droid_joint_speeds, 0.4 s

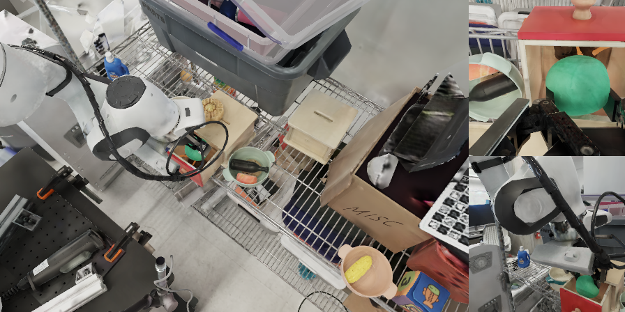R joints 2 33 -8 -124 17 176 -24, 631 -95 103, 32 -8 -94, -5 99 -10, 53. Camera 365 -455 891, 34 30 -89, 64 -77 -1

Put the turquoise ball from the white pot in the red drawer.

[-0.01, 0.04, 0.02, 0.01, 0.03, 0.04, -0.02, 0.86]
